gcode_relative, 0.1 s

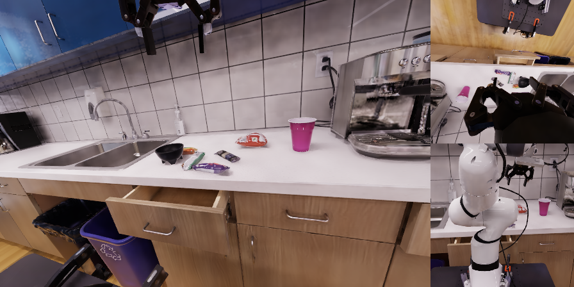R 342 -167 320, 20 17 -97, -15 98 14, 87. Camera 84 -306 245, 90 32 -30, 30 -95 -13

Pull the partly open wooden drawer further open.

G91 G1 X3.0 Y7.4 Z-10.7 A-0.4 B0.0 C-0.4 S79.1
